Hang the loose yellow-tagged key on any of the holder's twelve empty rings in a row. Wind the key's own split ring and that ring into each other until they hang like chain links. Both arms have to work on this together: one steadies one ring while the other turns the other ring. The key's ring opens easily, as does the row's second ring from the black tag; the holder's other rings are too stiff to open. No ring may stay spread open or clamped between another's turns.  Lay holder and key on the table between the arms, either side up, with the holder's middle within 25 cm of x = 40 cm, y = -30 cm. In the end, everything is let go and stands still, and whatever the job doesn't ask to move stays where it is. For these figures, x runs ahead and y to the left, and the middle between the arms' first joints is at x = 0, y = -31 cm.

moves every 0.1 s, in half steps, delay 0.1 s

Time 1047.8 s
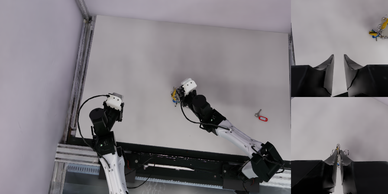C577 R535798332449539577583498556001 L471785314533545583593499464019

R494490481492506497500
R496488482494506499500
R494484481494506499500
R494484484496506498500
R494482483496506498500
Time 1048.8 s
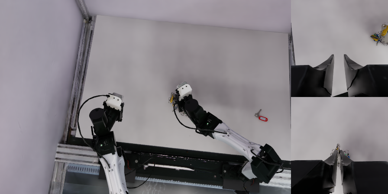C577 R532800326455546576586499552001 L471785314533545583593499464019

R493478487498508500500
R493478489498506500500
R491478491498506500500
R491478493498508500500
R489480491500510500500
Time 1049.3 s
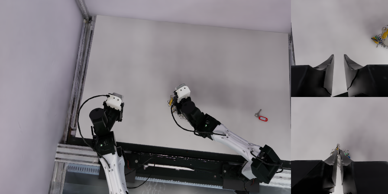C577 R531800324457550576587499550001 L471785314533545583593499464019

R489480495500508502500
R489482495500508502500
R490484497500508500500
R489486495500510500500
R487486495500508500500
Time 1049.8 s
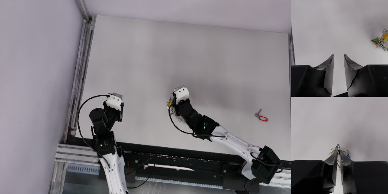C577 R530800321461552576589499546001 L471785314533545583593499464019

R487486495500508500500
R489486495500508500500
R489488493500508500500
R489488495500508500500
R489488495500508500500
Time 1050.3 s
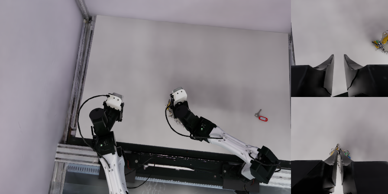C577 R528801318463554576590500544001 L471785314533545583593499464019

R490490497500508498500
R489490493500510498500
R491490495500508498500
R491492493500508498500
R491492495498508498500
